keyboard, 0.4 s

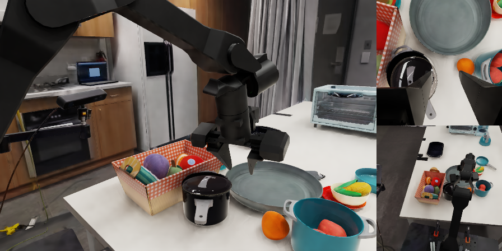R 104 229 471, 19 95 26, 84 -1 -54, 45. Camera 367, -1 27 96, 100 3 0

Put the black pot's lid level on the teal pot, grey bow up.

> a60 w12 i1 q5
